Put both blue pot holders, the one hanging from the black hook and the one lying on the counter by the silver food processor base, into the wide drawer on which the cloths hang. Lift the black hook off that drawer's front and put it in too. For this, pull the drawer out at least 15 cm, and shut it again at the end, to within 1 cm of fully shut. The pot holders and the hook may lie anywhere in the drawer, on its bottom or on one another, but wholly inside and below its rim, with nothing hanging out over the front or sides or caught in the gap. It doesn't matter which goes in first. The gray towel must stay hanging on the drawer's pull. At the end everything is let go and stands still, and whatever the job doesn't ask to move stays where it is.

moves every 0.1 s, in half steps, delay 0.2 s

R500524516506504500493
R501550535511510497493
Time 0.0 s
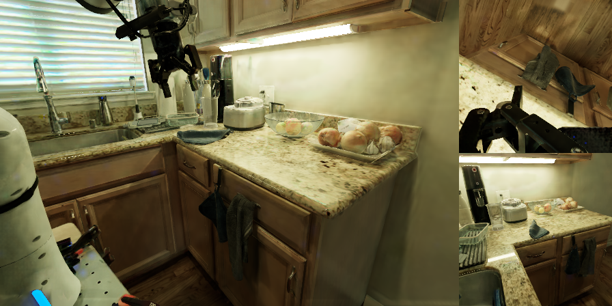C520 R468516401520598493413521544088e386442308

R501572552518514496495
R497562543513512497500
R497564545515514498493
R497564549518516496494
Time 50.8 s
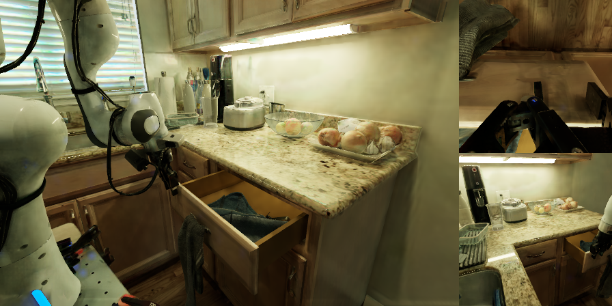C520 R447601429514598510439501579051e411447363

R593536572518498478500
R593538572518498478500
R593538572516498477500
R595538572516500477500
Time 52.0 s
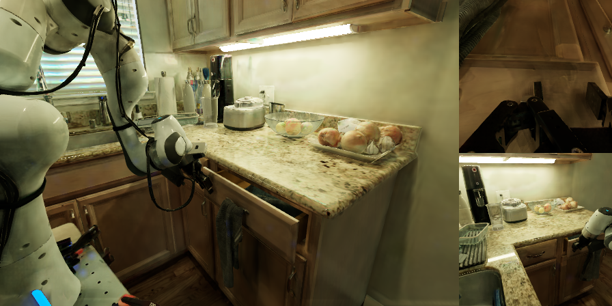C520 R476613452537589527439502579051e410470391

R549500527507500496500
R543498524507500498500
R538498520
R537498518
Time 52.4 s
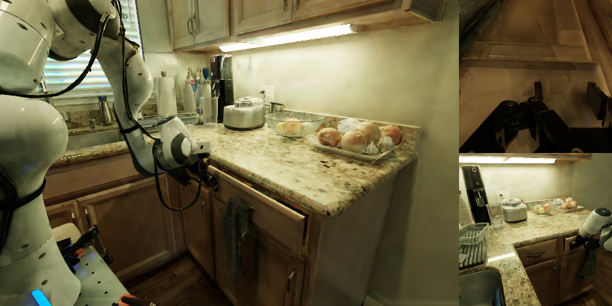C520 R481613456539588528439502579051e412473393

R535498517
R535498517
R531498514
R527498509
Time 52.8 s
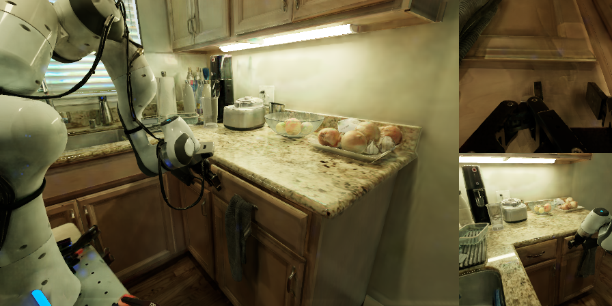C520 R484614459539587529440500580051e414474394

R521498506
R518498503
R518498503
R516498502
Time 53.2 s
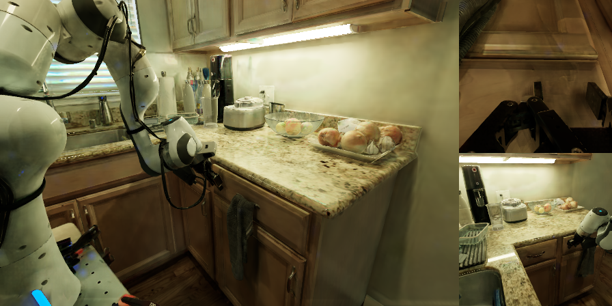C520 R485614460540587530440500580051e415474394

R516498502
R514498502
R513498499
R511498499
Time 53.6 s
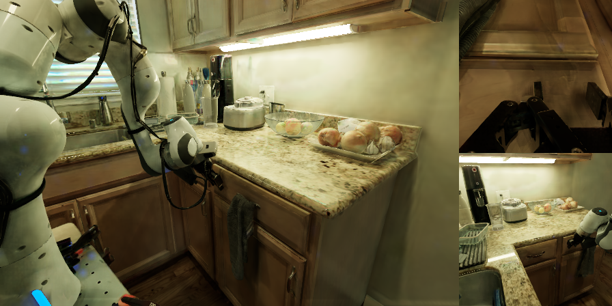C520 R486614460539587530439500580051e416474394

R508498500
R508496500
R486482484
R465468468
